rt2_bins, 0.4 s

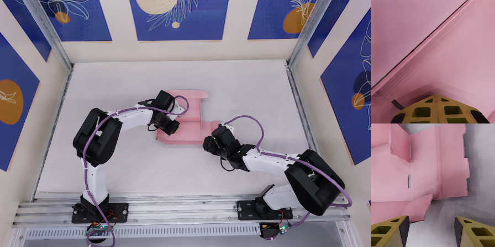R 266 -129 35, 60 27 -75, -7 -92 -38, 45. L 353 36 15, 19 -38 -91, -69 -71 15, 0. Camera -179 -11 955, 51 -1 -86, -2 -100 0

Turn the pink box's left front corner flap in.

0 130 142 128 129 129 128 132 128 128 128 128 128 128 255
